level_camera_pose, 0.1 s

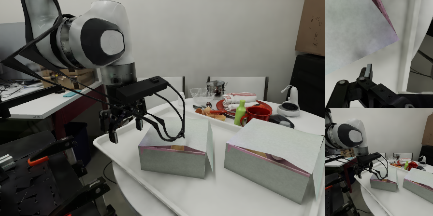R -119 276 455, 0 100 -1, -67 -1 -74, 83. Camera 390, -2 39 92, 100 6 0
R470569364500600499433499426083

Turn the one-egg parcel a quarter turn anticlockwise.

R475566356501600501416502446083
